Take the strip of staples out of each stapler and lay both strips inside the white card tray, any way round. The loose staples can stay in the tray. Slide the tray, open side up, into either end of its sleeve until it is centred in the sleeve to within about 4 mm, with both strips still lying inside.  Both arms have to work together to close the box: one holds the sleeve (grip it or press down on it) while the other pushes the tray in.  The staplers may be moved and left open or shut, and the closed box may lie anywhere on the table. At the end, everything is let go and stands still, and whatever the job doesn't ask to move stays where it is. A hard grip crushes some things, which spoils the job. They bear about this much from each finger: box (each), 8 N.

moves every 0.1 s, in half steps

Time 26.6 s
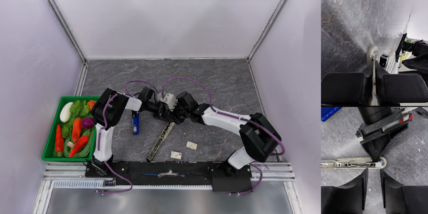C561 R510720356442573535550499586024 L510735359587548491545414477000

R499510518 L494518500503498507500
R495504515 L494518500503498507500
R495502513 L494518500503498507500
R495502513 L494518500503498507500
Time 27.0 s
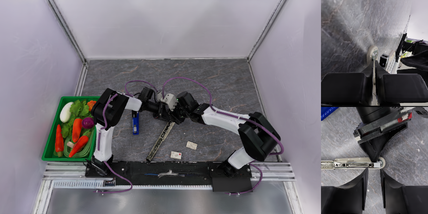C561 R510721356442573535550498587024 L510735359587548491545414477000

R495502513 L494518500503498507500
R494502511 L494518500503498507500
R496502510 L494518500503498507500
R497498508 L494518500503498507500
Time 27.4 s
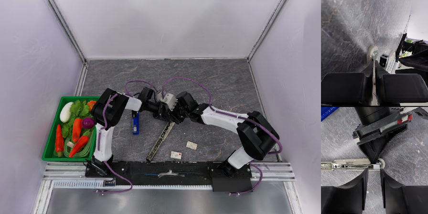C561 R510721357441573535550498587024 L510735359587548491545414477000

R499496507 L494518500503498507500
R500496504 L494518500503498507500
R502498504 L494518500503498507500
R502498504 L494518500503498507500
L494518500503498507500
R502508504499502498492 L494518500503498507500
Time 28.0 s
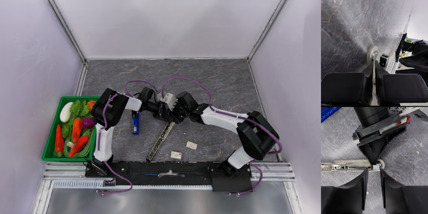C561 R509721357441572536550498587024 L510735359587548491545414477000

R500518506497504497492 L494518500503498507500
R500516506497502497486 L494518500503498507500
R500518506494502496488 L494518500503498507500
R500512506495502498490 L494518500503498507500
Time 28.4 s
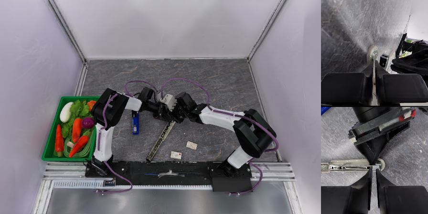C561 R510725357443575534550499586004 L510735359587548491545414477000

R499510509497502497494 L494518500503498507500
R498510510 L494518500503498507500
R495508509497502499500 L494518500503498507500
R495508509497502499500 L494518500503498507500
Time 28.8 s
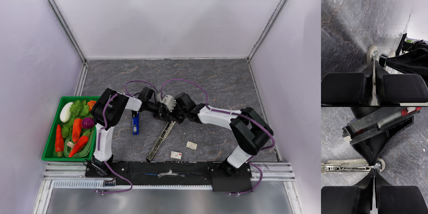C561 R510728358445576533551499586000 L510735359587548491545414477000

R496506506 L494518500503498507500
R496502506 L494518500503498507500
R498498505 L494518500503498507500
R498498505 L494518500503498507500
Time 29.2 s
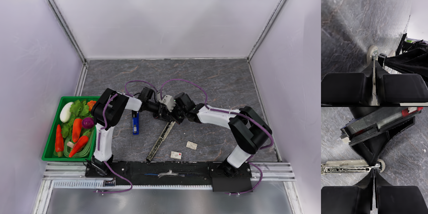C561 R510728358445577533551499586000 L510735359587548491545414477000

R498498505 L494518500503498507500
R497498503 L494518500503498507500
L494518500503498507500
L494518500503498507500
L494518500503498507500
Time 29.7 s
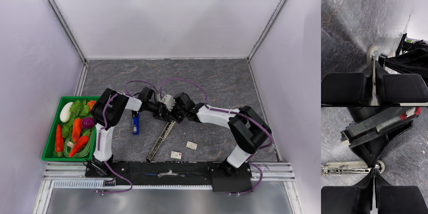C561 R509728359444576533551499586000 L510735359587548491545414477000

L494518500503498507500
L494518500503498507500
L494518500503498507500
L494518500503498507500
L494518500503498507500
R500502496 L494518500503498507500
R499504492497498499500 L494518500503498507500
R497504488 L494518500503498507500
R496504486497496499500 L494518500503498507500
R496504486 L494518500503498507500
R497504488 L494518500503498507500
R497504488 L494518500503498507500
R500504489 L494518500503498507500
R500504489 L494518500503498507500
R501504491 L494518500503498507500
R499504492 L494518500503498507500
R500502494 L494518500503498507500
R500502494 L494518500503498507500
R500502494 L494518500503498507500
R500502496 L494518500503498507500
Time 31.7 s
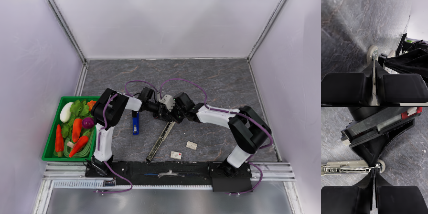C561 R509728358445577533551500586000 L510735359587548491545414477000

R500502496 L494518500503498507500
L494518500503498507500
L494518500503498507500
R498502494 L494518500503498507500
R496502491500496500500 L494518500503498507500
R496502491 L494518500503498507500
R500502494 L494518500503498507500
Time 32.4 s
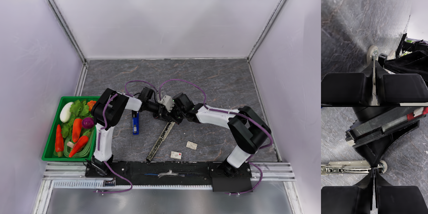C561 R508728357445577532550500587000 L510735359587548491545414477000

R501502497 L494518500503498507500
L494518500503498507500
L494518500503498507500
L494518500503498507500
L494518500503498507500
L494518500503498507500
L494518500503498507500
L494518500503498507500
L494518500503498507500
L494518500503498507500
L494518500503498507500
R501476497506500504500 L494518500503498507500
R502454499510500509500 L494518500503498507500
R500456500510500509500 L494518500503498507500
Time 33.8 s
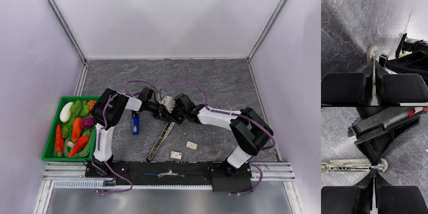C561 R509727356444576533550499587000 L510735359587548491545414477000

R495462504508500508500 L494518500503498507500
R492480508504500505500 L494518500503498507500
R493492509 L494518500503498507500
R493492509503500501514 L494518500503498507500
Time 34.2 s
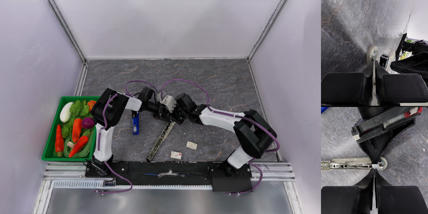C561 R510725356443575534550499587000 L510735359587548491545414477000

R493492509503500503513 L494518500503498507500
R493492509503500503512 L494518500503498507500
R491490510 L494518500503498507500
R491490510 L494518500503498507500
R491490510 L494518500503498507500
R491490510503500503507 L494518500503498507500
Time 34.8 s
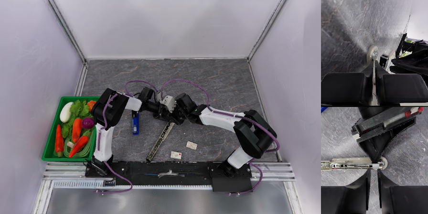C561 R510725355443575533550499587013 L510735359587548491545414477000

R491490510503500503507 L494518500503498507500
R491490510503500503505 L494518500503498507500
R491490510 L494518500503498507500
R491490510 L494518500503498507500
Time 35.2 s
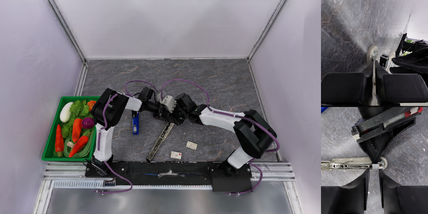C561 R510725356443575534550499587019 L510735359587548491545414477000

R493492509 L494518500503498507500
R494502507500500500500 L494518500503498507500
R497512503 L494518500503498507500
R501520502496500495500 L494518500503498507500
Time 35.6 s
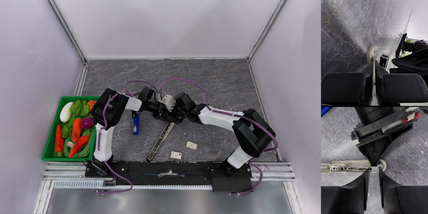C561 R509724357443575534550499587019 L510735359587548491545414477000

R502522499496500495500 L494518500503498507500
R502520499496500495500 L494518500503498507500
R500518500496500495500 L494518500503498507500
R501514502 L494518500503498507500
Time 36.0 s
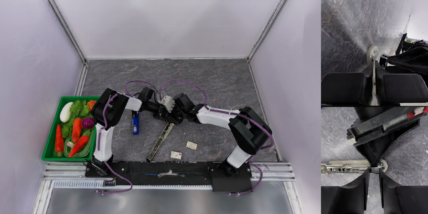C561 R509728357445577532550500587019 L510735359587548491545414477000

R501508502 L494518500503498507500
L494518500503498507500
L494518500503498507500
L494518500503498507500
L494518500503498507500
L494518500503498507500
L494518500503498507500
L494518500503498507500
L494518500503498507500
L494518500503498507500
L494518500503498507500
L494518500503498507500
L494518500503498507500
R500500500500500500495 L494518500503498507500
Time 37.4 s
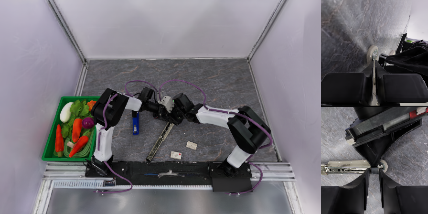C561 R509729357445577532549500587019 L510735359587548491545414477000

R500500500499500498495 L494518500503498507500
R500500500500500500495 L494518500503498507500
R500500500498502501493 L494518500503498507500
R500500500500502500495 L494518500503498507500
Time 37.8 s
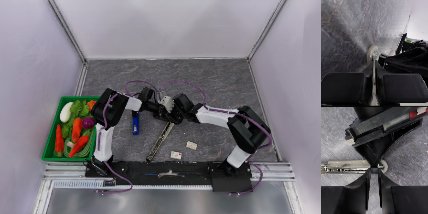C561 R509729357445577531549500587014 L510735359587548491545414477000

R499500498500502500495 L494518500503498507500
R499500498500500500495 L494518500503498507500
R502500499500502500495 L494518500503498507500
R500500500500502500505 L494518500503498507500
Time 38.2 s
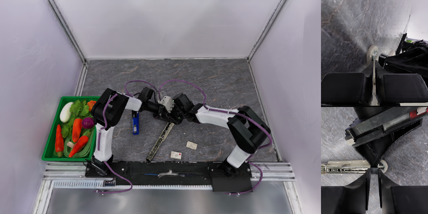C561 R509729357445577531549500587014 L510735359587548491545414477000

L494518500503498507500
L494518500503498507500
L494518500503498507500
L494518500503498507500
L494518500503498507500
L494518500503498507500
L494518500503498507500
L494518500503498507500
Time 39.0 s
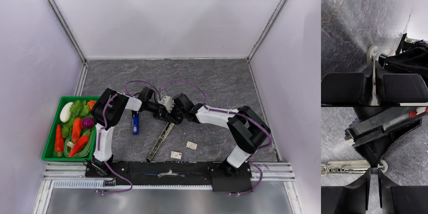C561 R509729357445577532550500587014 L510735359587548491545414477000

L494518500503498507500
L494518500503498507500
L494518500503498507500
L494518500503498507500
L494518500503498507500
L494518500503498507500
L494518500503498507500
L494518500503498507500
L494518500503498507500
R502488499502498504500 L494518500503498507500
R502476499504498505500 L494518500503498507500
R502464499508498508500 L490496502506496504500
R502454499510498509500 L489472505512496502500
R502460499508498508500 L489474505512496502500
R503474497507498506500 L490476502512496502500
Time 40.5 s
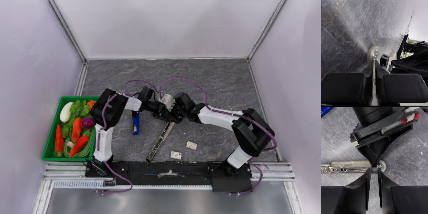C561 R508724358443574535550498587014 L509735359586550494547415475000

R505490496 L493476499508498499500
R506496493 L494476496505500496500
R506496493 L494476496505500496500
R506494493 L494476496504502494500
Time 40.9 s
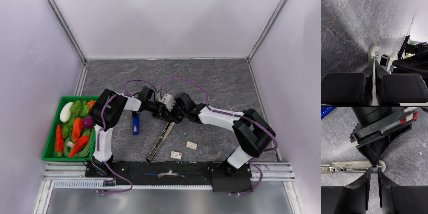C561 R508724357442574535550498587014 L509735360585552496549417474000

R505494496 L486472502504498494500
R503494497 L478470509501496493500
R509488490496510502500 L472462516503492492500
R515484483494520502500 L469454524504490490500
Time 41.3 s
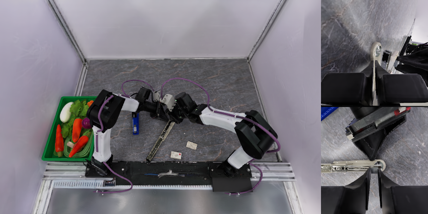C561 R509722357442573536550498587014 L506734359585553498551418474000

R525484472491534504500 L467444525506488489500
R535492464489544505500 L469436524510490487500
R541506459484552504500 L475428517511500489508
R546514461482558503500 L481422510512510493508
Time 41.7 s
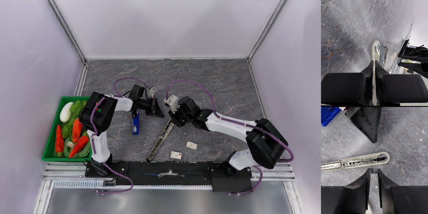C561 R512719351445571543563503577014 L499728363585552506552419474003

R545516463482562503500 L474428505516526497513
R546514465484564504500 L466430506522536500508
R548514465484564504500 L456432508526544500519
R551514466484566504500 L447438498525548503514
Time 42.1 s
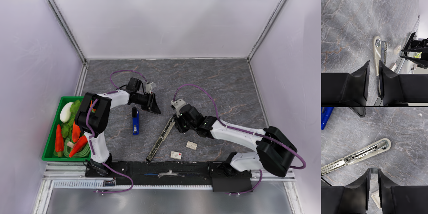C561 R517719344453572551580510559014 L493722366582557502553426458021

R553516467484566504500 L445442488524552501517
R555518466486566502500 L447446483522552501508
R557520465485566500500 L444452480520552502512
R559520464485566500500 L445456482519550503508
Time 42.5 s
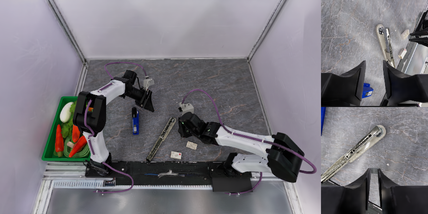C561 R521719338463573557592517536014 L484716367577563493545438435037

R561520465485568500500 L444464485519550503519
R565520464487568499500 L442470485518548506514
R565520464487568499500 L440474486516546508516
R568522465488568497500 L439472489518546507508
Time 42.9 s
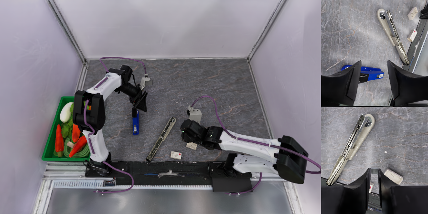C561 R526720332475576560597524511014 L475712367570570485531451418058

R570522464488568497500 L440472493518544507519
R569522469489566494500 L443474494516542506514
R561516479492554492500 L458480494510532504510
R557518485495548493500 L466488492508528503508
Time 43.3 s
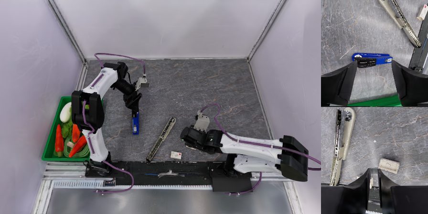C561 R531722326487580559595526485014 L466709368562576481517464408075

R550516490497542493500 L474494494505524502507
R544516490499538492500 L477494497504520500505
R539516494501530491500 L486492502503512497500
R535518500502522484500 L494498502496504495500
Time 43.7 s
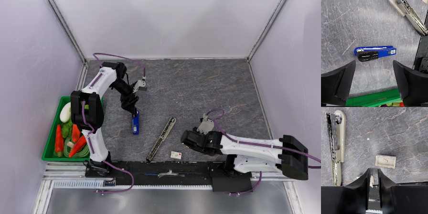C561 R533723323492581558592529472014 L462710367556580479507469405080

R533522506501516478500 L501502502491500495500
R532528508501510471500 L507508501487496495500
R529526507501508471500 L508510503484496494500
R524520510502506473500 L510508502486494493500
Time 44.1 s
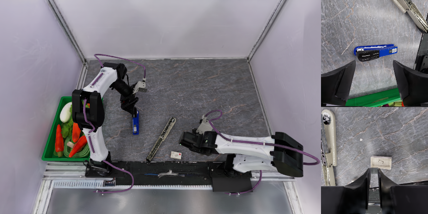C561 R535727323499583555592522468014 L461712367555580476506468405080

R520508511504506479500 L510502502488494492500
R518500512506504482500 L510494502490492491500
R516494513507504486500 L510492502491492493500
R516492513507504486500 L510492502491492493500
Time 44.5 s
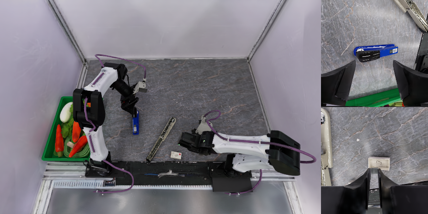C561 R535729323502584554593518468014 L461713367555580475506467406080

R516492513507504486500 L510492502491492493500
R516492513507504486500 L510492502490492491500
R513494510506504489500 L511492500492492490500
R513498505505504491500 L510492498492494492500
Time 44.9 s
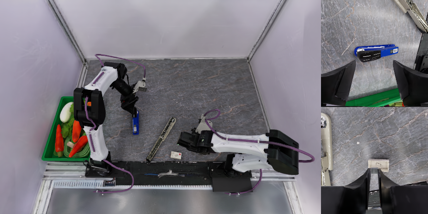C561 R536728324506583556593516467014 L461713368555579474506465406080

R510500502502502495500 L511490495495496493500
R504500500 L509492496498498494500
L507496497
L504500498
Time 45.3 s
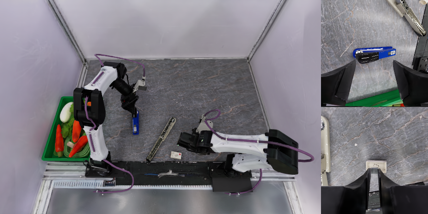C561 R538727324509582557593514466014 L462712367558577474507463407080

hold
hold
hold
R492506501497500497500
R486512502497498493500
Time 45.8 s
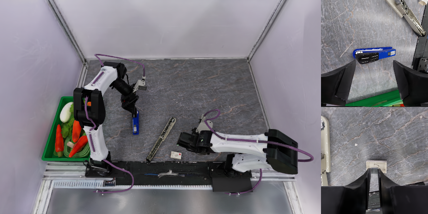C561 R537728324509582557593513466014 L462712367559577474507463407080

R487512501497498493500
R494508500
R496500500
R496498500
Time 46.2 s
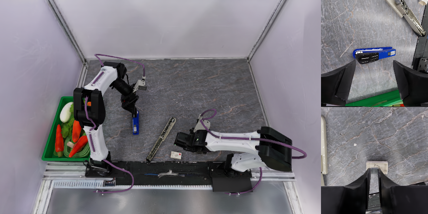C561 R537729324512582556594509466014 L462712367559577474507463407080

R494506500499500498500
R494512500498500494500
R494518500496500491500
R496522500495500489500
R497516499497500493500
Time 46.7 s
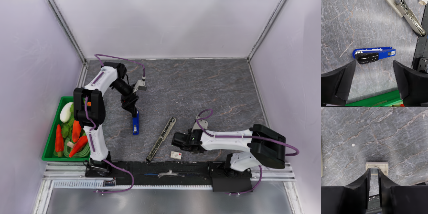C561 R536732325517583554594503466014 L462712367559577474507463408080

R496516500497500493500
R496516500497500493500
R496514500497500493500
R497510499
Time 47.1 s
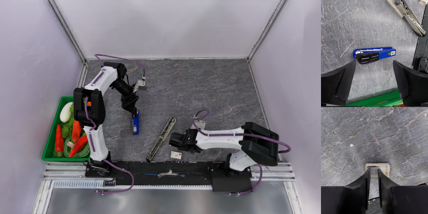C561 R536734325521583552594498466014 L462712367559577474507463407080

R499504498
hold
hold
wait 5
R500502500500500500514
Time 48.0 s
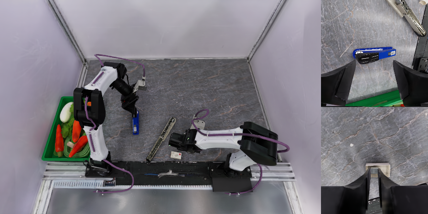C561 R536734325521583552594498466015 L462712367558577474507463407080

R500502500500500500507
hold
hold
hold
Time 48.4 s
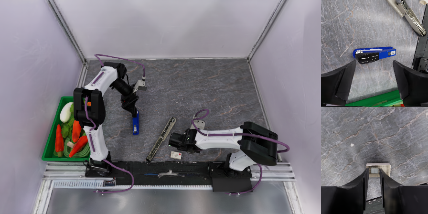C561 R535734325520583553594498466022 L462712367558577474507463407080

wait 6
R502490499502500506500
R502478499504500514500
R504468498506500519500
R502460499507500523500
R492450506503498523500
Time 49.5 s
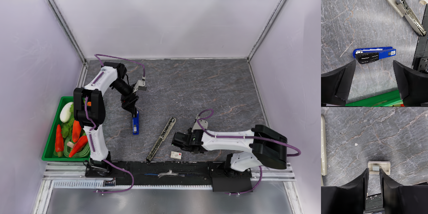C561 R535730325513582555594508466022 L462712367558577474507463407080

R484444513495498519500
R464452528487496521495
R441456540483494527495
R431466542480490530493
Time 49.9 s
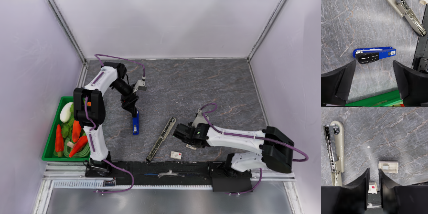C561 R531723330505584554592517464017 L462712367558577474507463407080

R420478542482486534500
R413482545482482536500
R407482546486482539500
R400480551489480541500
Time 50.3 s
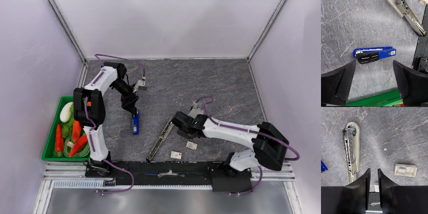C561 R522722337494588547590525464014 L462712367558577474507463407080

R397480554491478545500
R400478555493478546500
R395476560498476546495
R391474561501476549495
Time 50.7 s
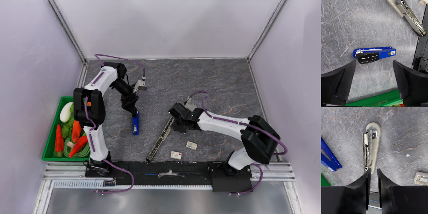C561 R511724344478588542587537467011 L462712367558577474507463407080

R393472560503476549500
R394470562506474550500
R394468567510474550500
R397464565511474547500
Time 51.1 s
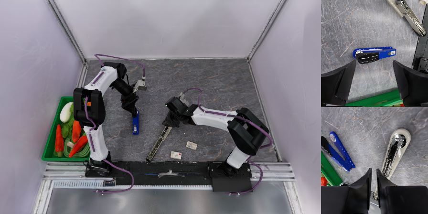C561 R501725351464585539583548471009 L462712367558577474507463407080

R396466568516474548500
R394468568518472549500
R402468565520474548500
R402472565523472549495
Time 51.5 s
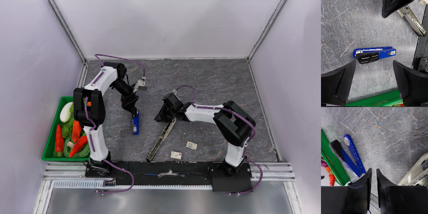C561 R489729359448577538576562479007 L462712367558577474507463407080

R404470565525472548495
R407466563527472547495
R415466555527474543500 L500490500
R425464544527476538500 L500482500
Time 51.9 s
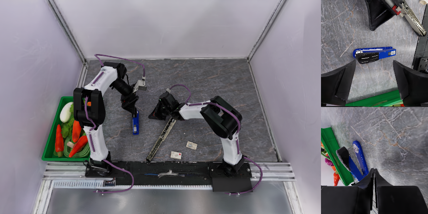C561 R479733365436567537568572487000 L462712367558577474507463407080

R435460536526478535500 L500476500
R447456529522482532505 L501476502
R455458521520484526500 L502484504
R458460518518486523500 L500494506
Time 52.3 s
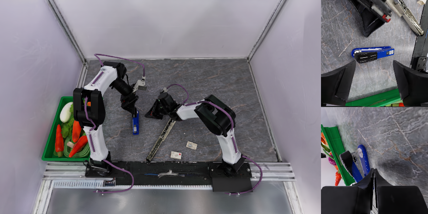C561 R474735368430561538563577493000 L462711367558577473507462408080

R461464514517486521500 L500502506
R462468512515486520500 L500508506
R463470509514486518500 L502514506
R462470507514486518500 L502520506
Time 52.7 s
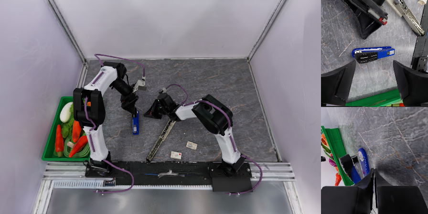C561 R472736370429558539562579494000 L462712367558577473507462408080

R463466505514486518500 L502518504
R467462503513486516500 L500514506
R470460502511486515500 L500508506
R473460503511488515500 L500506506
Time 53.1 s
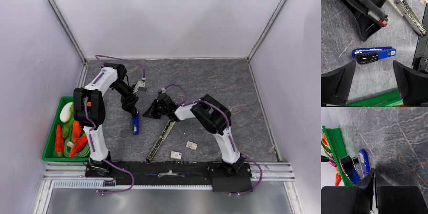C561 R471737370428557539561579496000 L462713367558577473507462408080

R475462502511488515500 L500506506
R475464502510488513500 L502506504
R478466500509488511500 L502504504
R483474501508490510500 L501504502
